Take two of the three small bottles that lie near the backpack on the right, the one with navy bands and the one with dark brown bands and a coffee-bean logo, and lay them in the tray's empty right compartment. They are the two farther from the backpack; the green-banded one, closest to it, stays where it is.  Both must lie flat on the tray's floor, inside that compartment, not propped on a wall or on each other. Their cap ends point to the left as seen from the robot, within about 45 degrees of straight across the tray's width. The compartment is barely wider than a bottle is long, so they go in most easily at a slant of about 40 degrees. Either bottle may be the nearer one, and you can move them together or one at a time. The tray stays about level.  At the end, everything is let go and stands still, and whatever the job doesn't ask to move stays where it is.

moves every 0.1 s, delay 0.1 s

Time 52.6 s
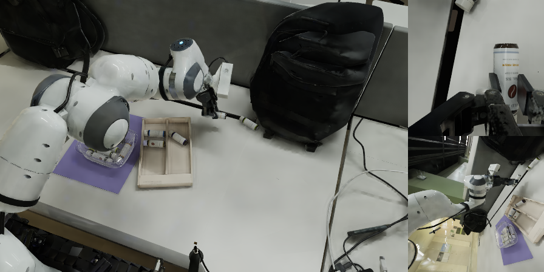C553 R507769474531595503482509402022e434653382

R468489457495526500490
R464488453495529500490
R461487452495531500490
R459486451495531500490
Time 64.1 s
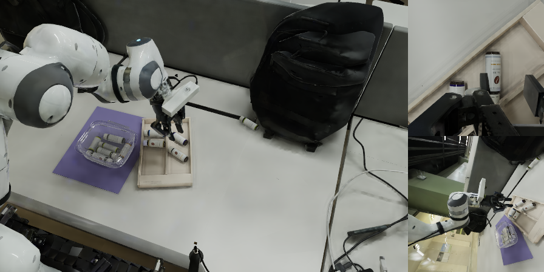C553 R475756441526595480440499420039e415623370

hold
hold
hold
hold
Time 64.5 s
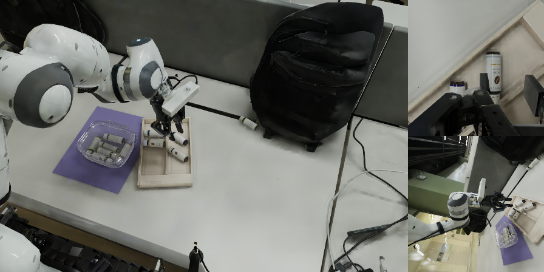C553 R475756441526595480440499420039e415623370

hold
hold
hold
hold
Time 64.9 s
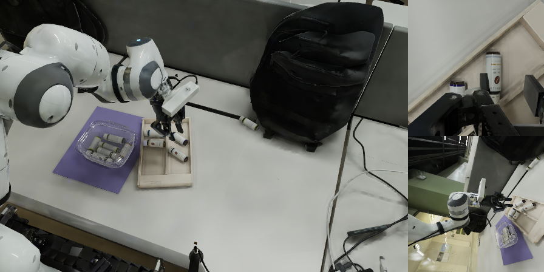C553 R475756441526595480440499420039e415623370

hold
hold
hold
hold
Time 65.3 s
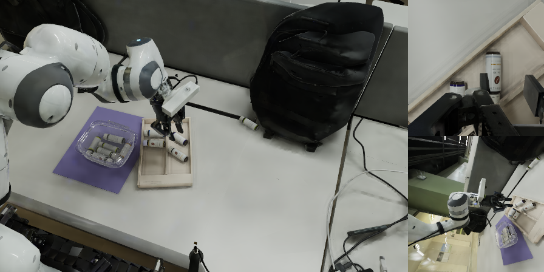C553 R475756441526595480440499420039e415623370

done
